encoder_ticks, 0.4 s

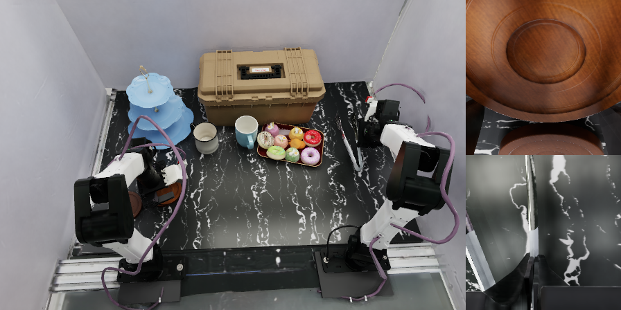R joints -16 101 63 -19 -5 -7, 390 -412 60, 55 -7 -83, -14 -99 -1, 2. L joints 4 91 48 -45 7 77, 248 334 22, 6 -11 -99, -95 -30 -3, 88. Camera -163 50 934, 52 0 -86, -4 -100 -2
1871,3197,2762,1832,1989,1973,2,2098,3081,2595,1537,2126,2922,88

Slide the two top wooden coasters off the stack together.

1865,3229,2715,1920,1988,1963,0,1982,3118,2620,1528,2125,3025,88
